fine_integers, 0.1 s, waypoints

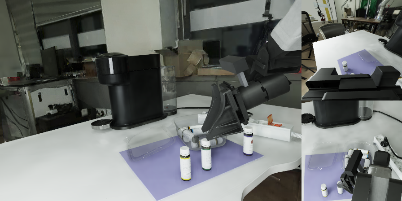R 417 -15 98, 47 80 -36, 87 -49 4, 43. Camera 71 313 294, 87 -45 -22, -47 -88 -9
41686,-1499,9815,-19073,-11466,-13314,4292

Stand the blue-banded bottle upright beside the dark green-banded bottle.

42717,-3517,16486,-20350,-12365,-12851,4010
